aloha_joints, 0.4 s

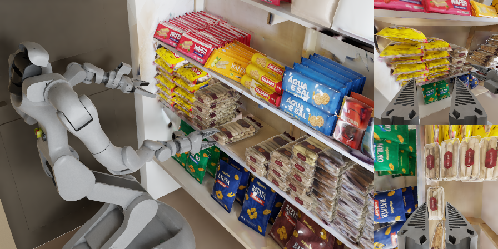R joints -63 -11 -53 -63 -49 -35 -15, 480 -76 44, 98 5 -20, 20 0 98, 56. L joints 98 17 -17 -134 -10 58 -25, 329 276 189, 86 -23 -45, -26 -96 0, 119. Base. Camera -624 -1432 1308, 47 68 -56, 82 -57 0
[1.716, 0.290, -0.294, -2.337, -0.181, 1.006, -0.433, 0.99, -1.104, -0.199, -0.924, -1.091, -0.852, -0.603, -0.254, 0.47, 0.000, 0.000, 0.000]

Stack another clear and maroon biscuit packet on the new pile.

[1.716, 0.290, -0.294, -2.337, -0.181, 1.006, -0.433, 0.99, -1.168, -0.255, -0.925, -1.219, -0.871, -0.649, -0.235, 0.48, 0.000, 0.000, 0.000]
